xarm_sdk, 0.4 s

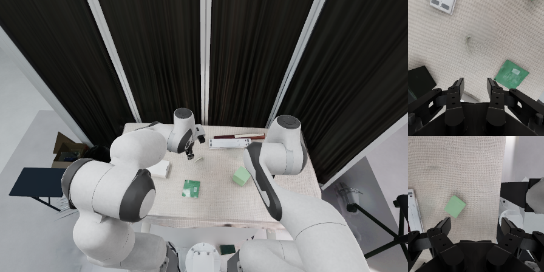R 328 -242 310, -2 -1 -100, -100 -2 2, 85. L 476 101 165, 1 0 -100, -90 -43 -1, 40. Camera -83 -2 1145, 57 2 -82, 5 -100 1
right.set_servo_cartesian([328.2, -242.1, 310.1, 179.0, -0.3, -88.8])
right.set_gripper_position(849)
left.set_servo_cartesian([476.3, 101.1, 164.9, -179.7, -0.4, -64.5])
left.set_gripper_position(402)

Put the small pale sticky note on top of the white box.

left.set_servo_cartesian([516.5, 62.9, 113.9, -180.2, 0.0, -56.4])
left.set_gripper_position(400)
